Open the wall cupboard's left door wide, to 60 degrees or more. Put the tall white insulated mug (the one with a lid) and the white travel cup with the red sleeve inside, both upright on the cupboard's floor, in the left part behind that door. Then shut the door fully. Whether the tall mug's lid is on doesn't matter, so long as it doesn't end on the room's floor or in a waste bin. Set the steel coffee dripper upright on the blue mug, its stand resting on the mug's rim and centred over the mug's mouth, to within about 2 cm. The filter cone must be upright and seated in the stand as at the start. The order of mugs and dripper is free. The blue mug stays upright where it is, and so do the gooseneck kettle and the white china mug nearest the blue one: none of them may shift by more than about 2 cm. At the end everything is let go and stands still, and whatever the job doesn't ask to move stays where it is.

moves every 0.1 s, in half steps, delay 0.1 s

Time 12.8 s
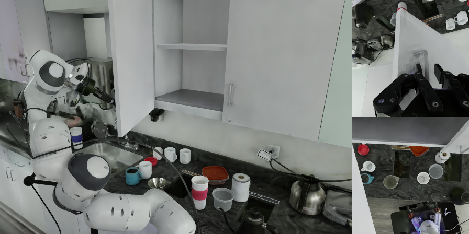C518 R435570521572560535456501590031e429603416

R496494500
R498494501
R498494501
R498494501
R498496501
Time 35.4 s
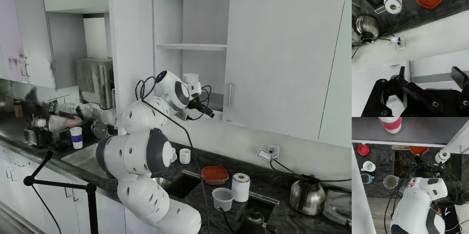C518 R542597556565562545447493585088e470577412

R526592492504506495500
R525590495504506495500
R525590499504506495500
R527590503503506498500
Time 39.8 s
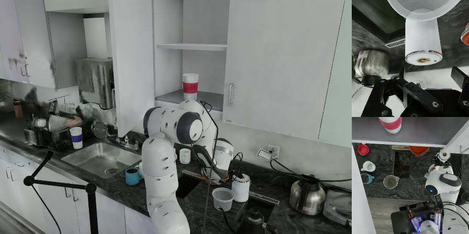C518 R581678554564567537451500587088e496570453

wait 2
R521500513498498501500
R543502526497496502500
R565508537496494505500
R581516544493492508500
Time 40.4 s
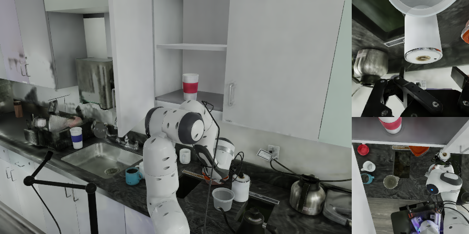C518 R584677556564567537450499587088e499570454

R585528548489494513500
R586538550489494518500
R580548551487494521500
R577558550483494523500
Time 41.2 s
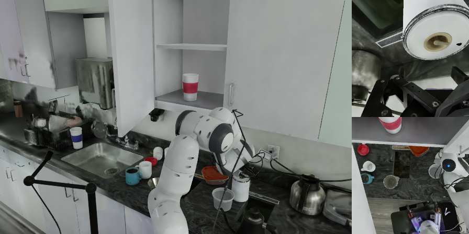C518 R606686568550581532448498586088e525579461

R514578517472496539500
R503572510473494541500
R492562502472494539500
R486556499474494538500
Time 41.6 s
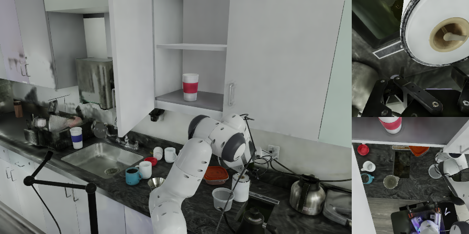C518 R610695570535591522449499586088e536586463

R480546498476494535500
R476540498480494533500
R474534494482494529500
R471530494484494528500
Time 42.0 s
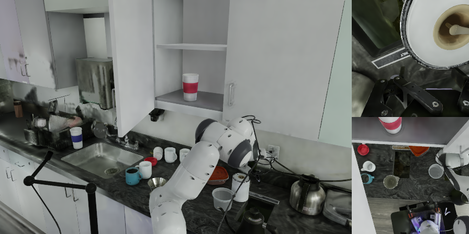C518 R610700570523596514449500586088e542592465

R471524494484494525500
R471522494487494521500
R472518495489494518500
R472516495492494514500
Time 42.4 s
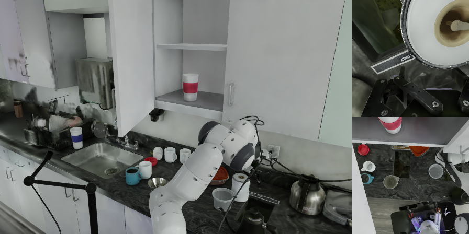C518 R610701569516598510449500586088e545595465

R472514495491494512460
R471514494492492509460
R471512494492492509460
R476510495493494508460
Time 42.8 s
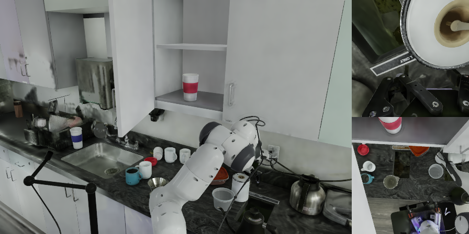C518 R609702569513599508448499586070e545595466

R485506497496496505460
R495504499497498502460
R501502497500500500460
R505502497500500500467
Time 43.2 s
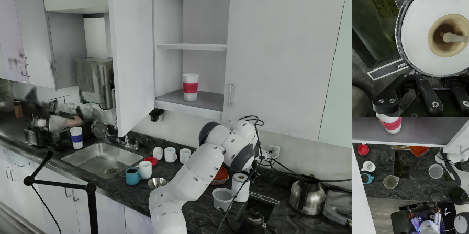C518 R605703569509599506446500584023e545596467

R505502497500502500477
R505502497499500498480
R503502498499500498480
R503502498499500498480
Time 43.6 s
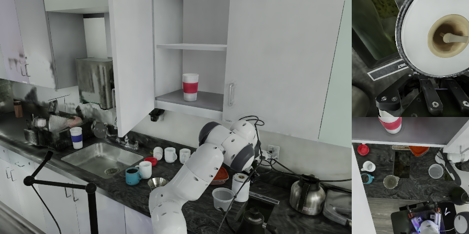C518 R606703569509599506447499585021e545596467

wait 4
R504500495500506500490
R505500493500512500490
R506500487500522500490
R504498484500532500490
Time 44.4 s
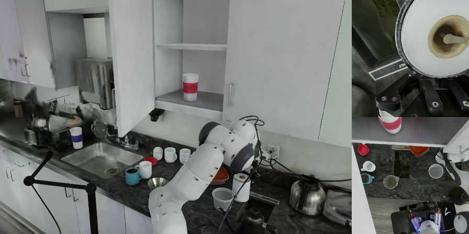C518 R607703568510599506448500585021e545596467

R501498478500540500490
R500496472500548500490
R497494467500552500490
R493494465500556500490
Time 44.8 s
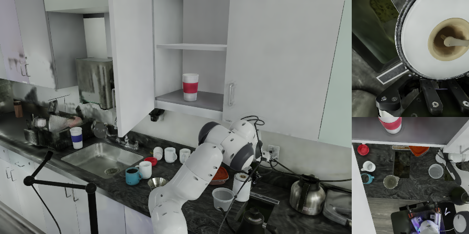C518 R609704566511599505463500593021e545595467

R489492460499556498490
R485492458497556499490
R480492456497556499490
R476492454498558501490
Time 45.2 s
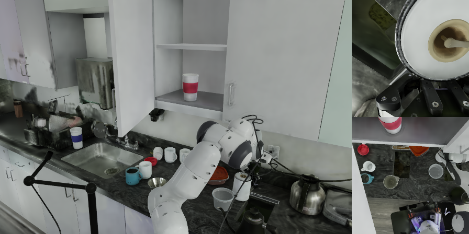C518 R611704562512599502491499600021e543594468

R473492453498558501490
R469492453498558501490
R464494454498556501490
R461494453498556501490
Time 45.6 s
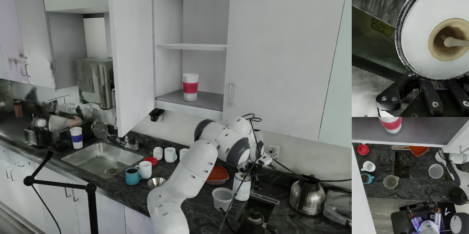C518 R611703558512599499517499598021e540592468

R457494453498556501490
R453494455497558502490
R452494456497558502490
R448496458497558502490
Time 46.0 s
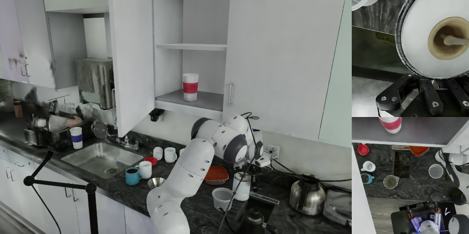C518 R609703554511599496539499592021e538589467

R447496459498556501490
R447496459498556501490
R445496460498556501490
R443498461499556503490
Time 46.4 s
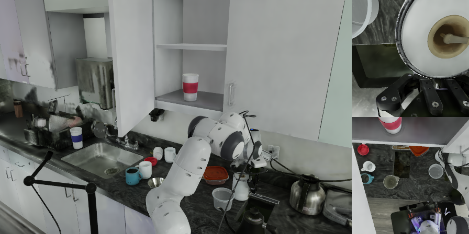C518 R606703550510599493561499579021e535587467

R442498464499558503490
R443498466499556503490
R449498472498542501490
R451498475498538501490e463478496
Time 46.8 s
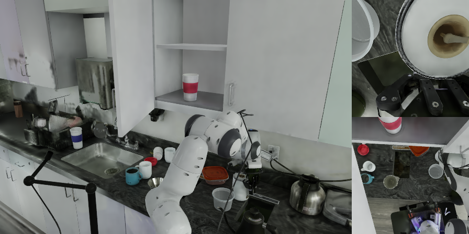C518 R602703546507599490581500559021e532585467

R450498478498534501490
R450496481499536503490
R453498483499528503490
R456496484499528503490
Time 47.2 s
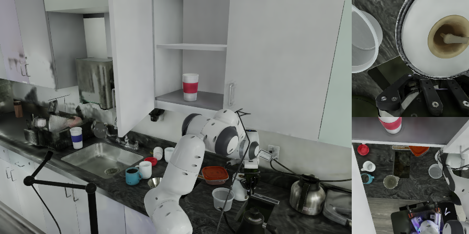C518 R600703545506599489587500549021e529584467

R456496484498530501490
R458496483498530501490
R463496484498522501490
R469496486500514500490
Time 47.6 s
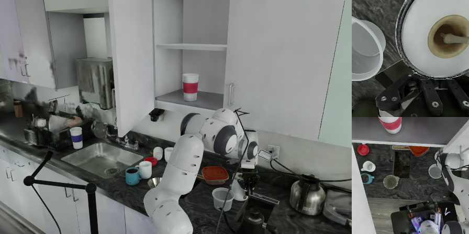C518 R597703544505599489592500538021e528583467

R471498486501510502490
R474498487501508502490
R475498489500506500490
R478496490
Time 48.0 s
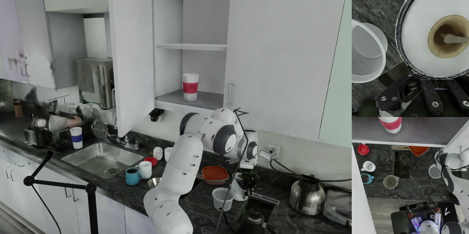C518 R596703543504599488594500535021e527582467

R483496494
R488498500
R496498505
R501498509
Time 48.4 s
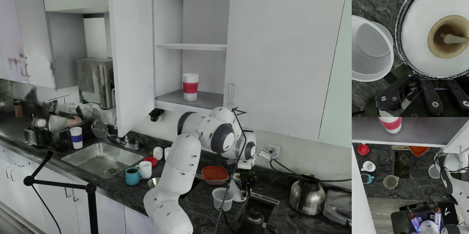C518 R593703541504599487594501534021e525581466

R505498509
R507500508
R507500508
R506500506
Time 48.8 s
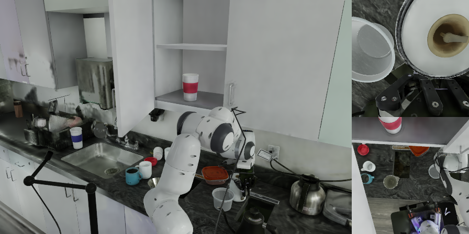C518 R593703542504599488594500534021e525581466

R505500504
R506500503
R505500501
R504502502
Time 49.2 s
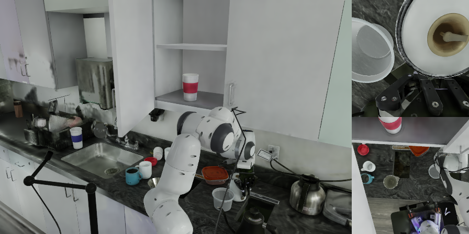C518 R593702542504599488594500534021e525581466

R504502502
R504502502
R504502502
R504502502
R504502502
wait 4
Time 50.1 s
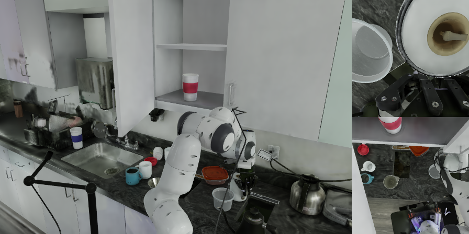C518 R594702542505599489594499534021e525581466

hold
hold
R496502498
R496502498498500501528
R496502498498500501528
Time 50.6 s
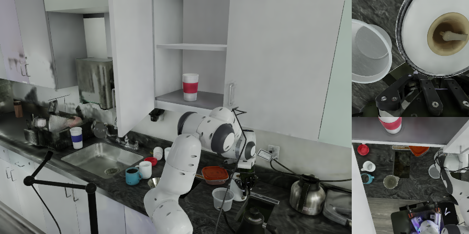C518 R594702543505599489594499534021e526581466

R496502498498500501528
R498500497498500501519
R499498498498500501510
hold
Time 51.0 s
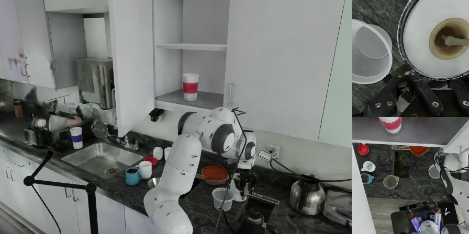C518 R594703542504599489594500534049e526581466

hold
hold
hold
hold
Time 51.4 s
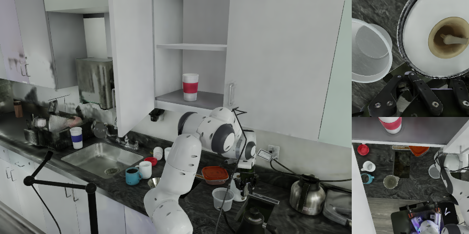C518 R594702542504599488594500533049e526581466

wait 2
R507504480504492502500
R513508458506486503500
R516510444510472506500
R517510437514462508500
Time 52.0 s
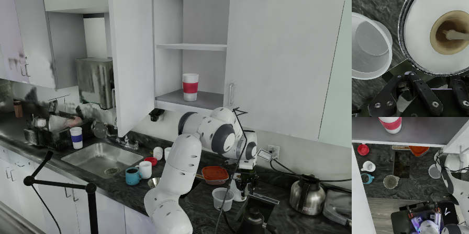C518 R596703539502599489592502539049e526581465

R511504443516454507500
R504496454516448504500
R496490465517446502500
R493488472517444502500
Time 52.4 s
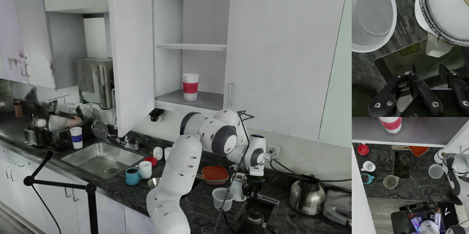C518 R599705534499600494582504557049e527581462

R491486475516444500500
R493486476518444499500
R494488478518444499500
R494488478519444496500
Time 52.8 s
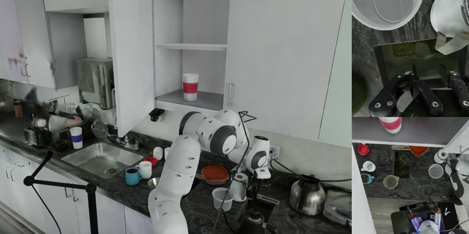C518 R599704532496600502559501581049e526579458

R493486481518446494500
R494486482518446494500
R493484483518446494500
R494484485518446492500
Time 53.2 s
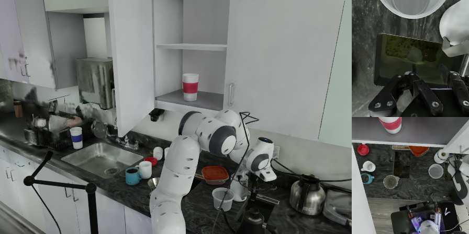C518 R599703531493599509538494592049e526578456

R495484484520446491500
R495484484519446489500
R494484482519448489500
R495484484518448487500
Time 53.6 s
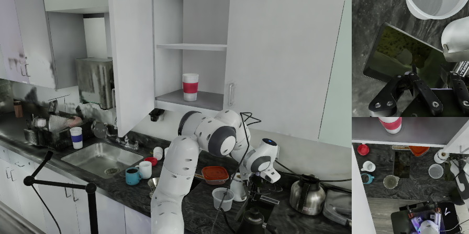C518 R598701532490598517507483598049e525578454

R495484484520448486500
R497484483519448485500
R497484483519450485500
R497486483518450483500
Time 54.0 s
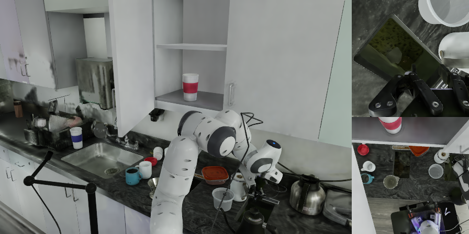C518 R598699532488596524483474595049e525577453

R498486485520450482500e467486498
R495486484519450480500e467486498
R497484483520452479500
R497484483518452478500
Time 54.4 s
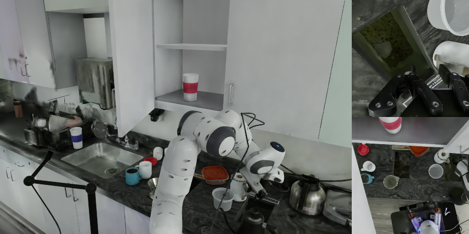C518 R598698534485594531457465583049e524577452

R498484480519452477500
R496484481519452477500
R494486482519454477500
R493486483519454477500
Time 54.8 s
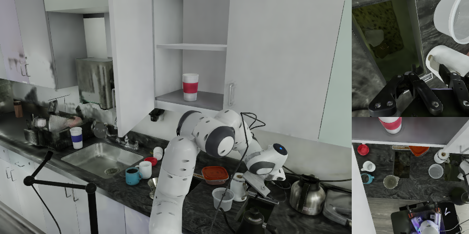C518 R598696535484591538435461565049e524577451

R491486484519454477500
R491486484519454477500
R491486484518454476500
R491488484520454475500
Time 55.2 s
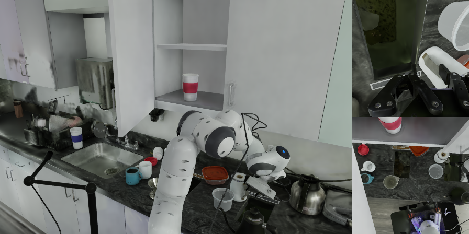C518 R597694536482587545418462542049e524576450

R490488487520454475500
R490490487520456475500
R491492489521456472500
R492492491521456472500
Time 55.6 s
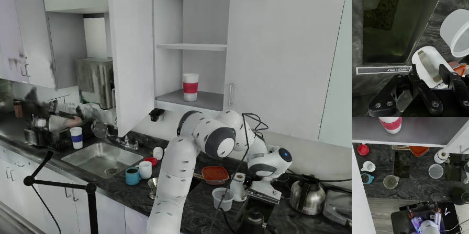C518 R596692538480584551407468516049e524576449

R492494491521458472500
R492496491522458471500
R493498492522460471500
R494500494522460471500
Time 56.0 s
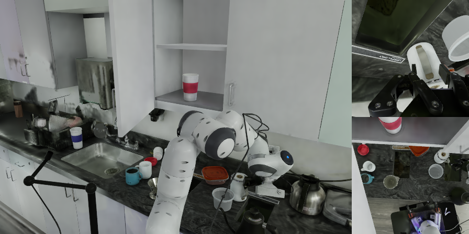C518 R595690540478580556402480490049e524576448

R494502494521462472500
R495502496521466472500e494498501
R498504492514478480500e490496503
R500504488506488487500
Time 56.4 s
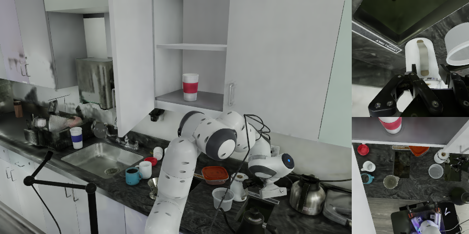C518 R594689541476575561405495470049e525576448

R502506483500496493500
R503506485
R504504484
R504504484
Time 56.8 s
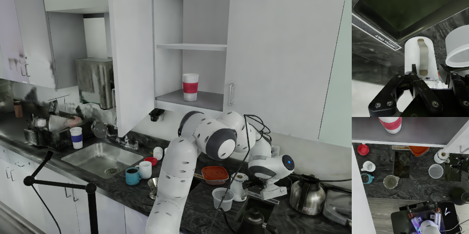C518 R594689542476575562406499465049e525577448

R503504485
R500502488
R497502490
R496500493
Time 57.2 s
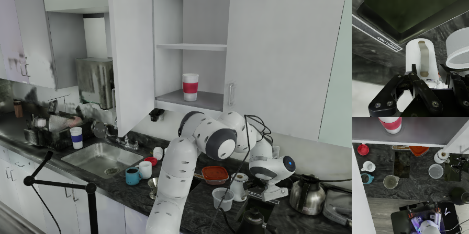C518 R595690540477575562406499466049e524576448

R497498495
hold
hold
hold
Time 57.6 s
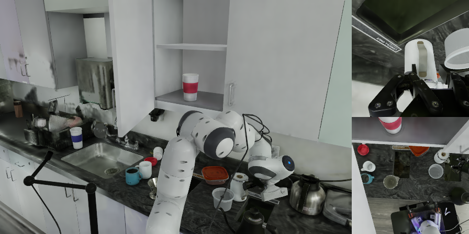C518 R594690540477575562406499466049e523576448

hold
R503504501
R504504502
R504502502
R502502503
